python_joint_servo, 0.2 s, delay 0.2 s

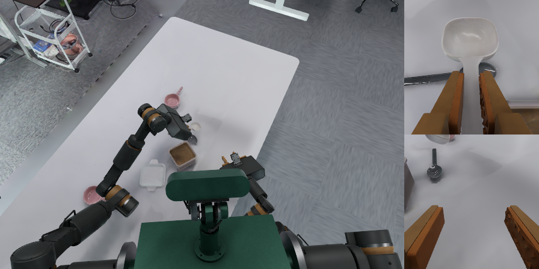R joints 127 -100 36 114 -32 -71 -150, 426 -115 93, 84 31 -44, 34 -94 -1, 40. L joints -158 -107 129 -87 -22 96 10, 563 46 104, 25 -46 -85, -88 -47 0, 9. Camera -38 21 1094, 50 -3 -87, -6 -100 0
right.servo_j([2.218, -1.746, 0.624, 1.985, -0.562, -1.246, -2.618])
right.gripper.move(0.040)
left.servo_j([-2.752, -1.873, 2.248, -1.520, -0.380, 1.668, 0.176])
left.gripper.move(0.009)

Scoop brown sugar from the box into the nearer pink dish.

right.servo_j([2.416, -1.866, 0.542, 1.762, -0.444, -1.279, -2.555])
right.gripper.move(0.028)
left.servo_j([-2.771, -1.908, 2.311, -1.646, -0.373, 2.084, 0.047])
left.gripper.move(0.000)
